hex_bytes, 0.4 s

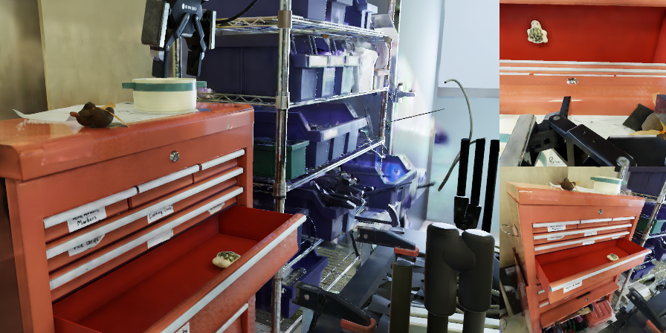R -111 23 716, -13 99 6, -42 0 -91, 83. Camera 418, 0 22 97, 100 0 0

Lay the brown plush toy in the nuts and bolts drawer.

68294B7BD7E1841807000
